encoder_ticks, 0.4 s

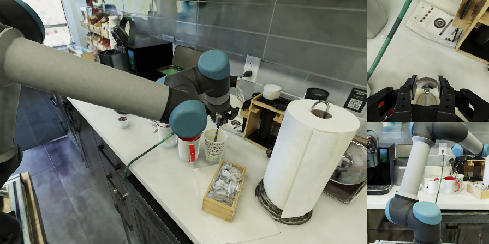R joints -214 -62 84 -130 -64 -57, 739 -199 161, 47 22 -86, 46 -89 3, 32. Camera 225 -577 555, 55 63 -55, 75 -66 1
-381,1345,3006,569,1321,1401,32

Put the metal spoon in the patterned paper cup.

-382,1354,3014,559,1319,1400,0
